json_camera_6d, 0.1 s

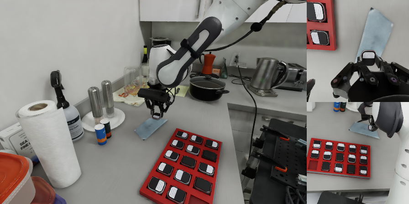R 19 67 767, -2 86 51, -92 -21 32, 41. Camera 483, 2 -88 -48
{"arm": {"position": [0.019, 0.067, 0.767], "rotation": [-0.380, 0.461, -0.802, -0.924, -0.213, 0.316], "gripper": 0.041}}

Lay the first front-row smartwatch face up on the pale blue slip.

{"arm": {"position": [0.008, 0.082, 0.783], "rotation": [-0.453, 0.419, -0.787, -0.891, -0.228, 0.391], "gripper": 0.001}}
